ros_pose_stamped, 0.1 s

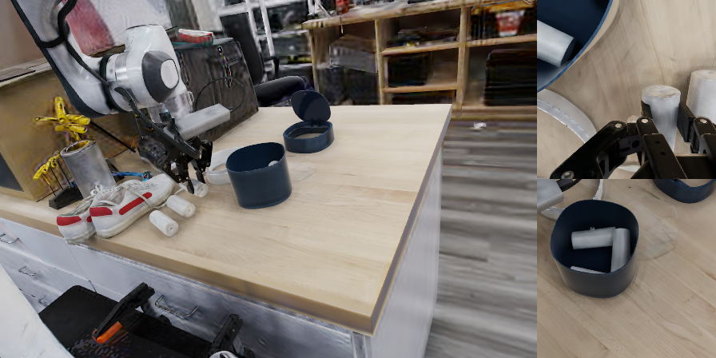R 483 168 51, 0 0 -100, -96 30 0, 28. Camera -29 -405 423, 72 52 -47, 48 -85 -20
pose: {position: {x: 0.4827, y: 0.1684, z: 0.0509}, orientation: {x: 0.594, y: -0.805, z: -0.001, w: 0.001}}
gripper: {position: 0.0278}

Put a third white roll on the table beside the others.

pose: {position: {x: 0.4874, y: 0.1696, z: 0.0402}, orientation: {x: 0.591, y: -0.807, z: 0.000, w: 0.001}}
gripper: {position: 0.0000}
